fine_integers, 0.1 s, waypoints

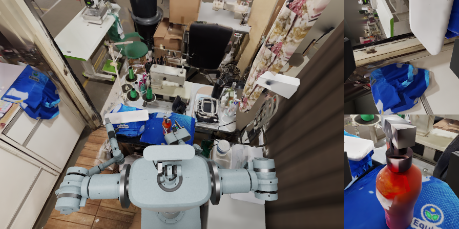R 474 -15 223, 88 35 -33, 37 -93 0, 88. L 510 433 195, 85 38 -35, -39 1 -92, 88. Camera -148 6 1431, 51 -3 -86, -4 -100 1
47380,-1511,22301,-23584,-4488,-16646,8800,51019,43315,19518,-15726,12155,-6490,8752

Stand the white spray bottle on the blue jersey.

46974,-1644,22815,-23820,-4523,-16504,8758,51184,43339,19746,-15719,12132,-6475,8764
